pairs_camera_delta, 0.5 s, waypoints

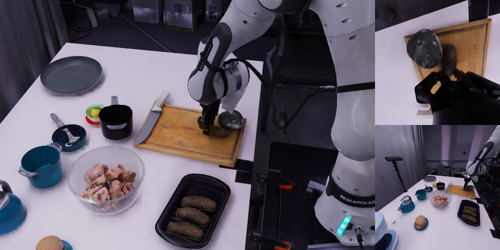R 72 13 1402, 0 75 66, -43 60 -67, 31. Camera 970, 0 -75 -66

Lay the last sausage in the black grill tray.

position x=-10 y=-6 z=-17 rotation rx=-0.3 ry=+0.3 rz=-0.1 grip=-31
